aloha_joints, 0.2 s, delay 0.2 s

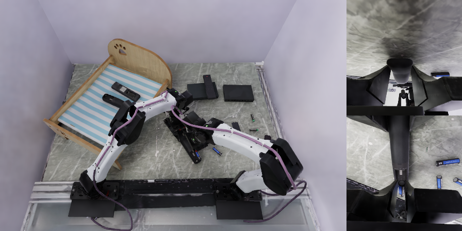R joints 45 80 49 -42 4 16, 179 -124 70, 25 16 -95, 49 -87 -2, 13. L joints -46 140 114 -68 13 -77, 260 -69 16, -20 -13 -97, 52 -86 0, 41. Camera -168 -15 958, 50 -1 -86, 1 -100 2
[-0.796, 2.450, 1.998, -1.180, 0.234, -1.342, 0.47, 0.794, 1.397, 0.853, -0.732, 0.068, 0.274, 0.16]

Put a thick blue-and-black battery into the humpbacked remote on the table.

[-0.796, 2.450, 1.998, -1.180, 0.234, -1.342, 0.00, 0.794, 1.378, 0.817, -0.660, 0.106, 0.287, 0.00]
